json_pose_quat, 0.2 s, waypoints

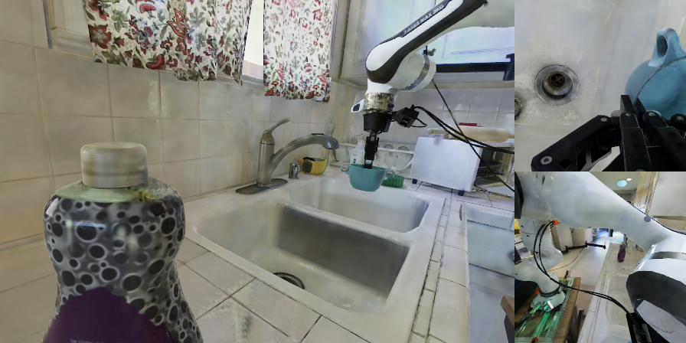R 491 -336 115, 2 18 -98, -2 98 18, 4. Camera 464 486 249, 43 -88 -21, -89 -45 6
{"arm": {"position": [0.491, -0.336, 0.115], "rotation": [0.011, -0.009, 0.996, 0.088], "gripper": 0.004}}

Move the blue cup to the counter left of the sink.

{"arm": {"position": [0.499, -0.276, 0.123], "rotation": [-0.003, -0.034, 0.996, 0.084], "gripper": 0.000}}
